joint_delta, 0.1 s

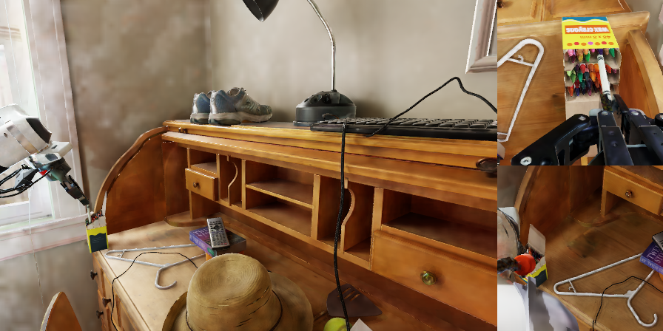R joints 15 27 18 -110 -56 149 92, 615 338 170, 48 -8 -87, 29 96 7, 5. Camera 240 -654 469, 77 61 -20, 62 -79 -1

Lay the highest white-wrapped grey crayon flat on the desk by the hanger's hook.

R477442529470565463431496
